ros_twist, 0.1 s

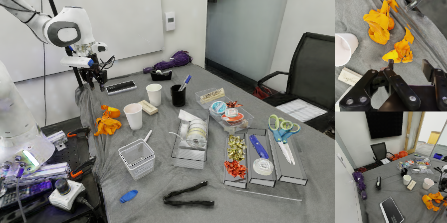R 303 175 193, 0 0 -100, -68 73 0, 55. Camera 257 -728 606, 33 76 -56, 89 -44 -6

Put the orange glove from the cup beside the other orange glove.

finished: true
